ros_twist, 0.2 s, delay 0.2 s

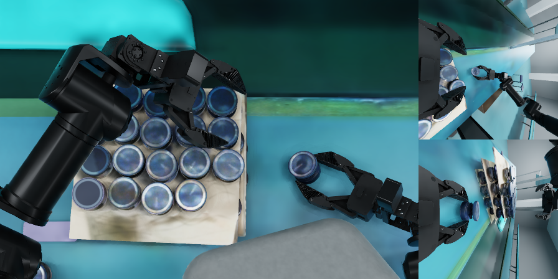R 318 -152 21, 47 80 -38, 86 -51 0, 57. L 382 0 219, -28 -76 -59, -94 34 0, 92. Camera 149 56 1178, 20 0 -98, -1 -100 0

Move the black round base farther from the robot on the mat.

right_twist: {linear: {x: -0.003, y: -0.006, z: -0.013}, angular: {x: 0.00, y: 0.00, z: 0.00}}
right_gripper: {position: 0.017}
left_twist: {linear: {x: 0.000, y: 0.000, z: 0.000}, angular: {x: 0.00, y: 0.00, z: 0.00}}
left_gripper: {position: 0.092}
